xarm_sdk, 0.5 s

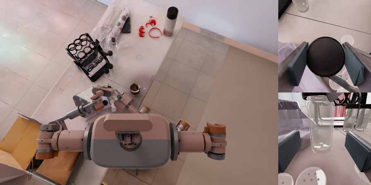R 405 183 49, 65 76 -5, 76 -65 -1, 61. L 429 214 108, 53 -13 -84, -22 -98 1, 44. Camera -43 -42 1355, 33 1 -94, 1 -100 -1
right.set_servo_cartesian([405.4, 183.5, 48.5, -164.1, -86.9, 33.5])
right.set_gripper_position(669)
left.set_servo_cartesian([429.2, 214.2, 107.6, 179.4, -32.9, -12.3])
left.set_gripper_position(477)

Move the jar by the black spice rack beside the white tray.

right.set_servo_cartesian([427.5, 213.7, 54.6, -173.2, -87.2, 43.6])
right.set_gripper_position(648)
left.set_servo_cartesian([429.3, 214.2, 107.6, 179.3, -32.9, -12.3])
left.set_gripper_position(0)
